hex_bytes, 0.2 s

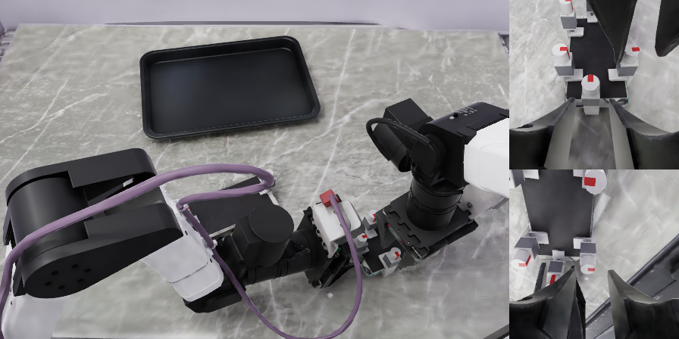R 210 631 293, 16 99 5, 47 -3 -88, 36. L 150 669 314, 92 23 33, 34 0 -94, 36. Camera 711, 0 82 57, 100 0 0

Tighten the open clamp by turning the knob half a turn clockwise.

8177DC78E86C7CB4C99648618046607FF7B87F993F
